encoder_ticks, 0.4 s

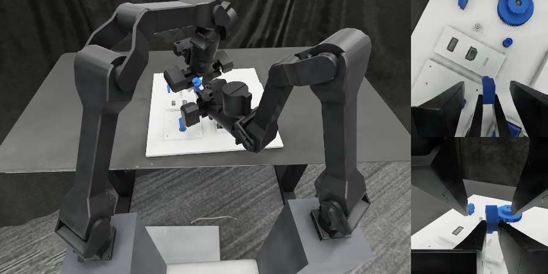R joints 38 115 32 75 10 2, 376 9 86, 87 47 -14, 47 -88 -2, 9. L joints -37 123 108 -66 -18 -64, 392 17 103, 30 16 -94, 47 -88 0, 46. Camera -171 32 533, 65 -4 -76, -8 -100 -1
2484,3359,2409,2906,2164,2075,9,1625,3452,3280,1296,1845,1324,46

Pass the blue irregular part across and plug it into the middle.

2484,3359,2409,2906,2164,2074,3,1626,3451,3272,1302,1845,1324,2
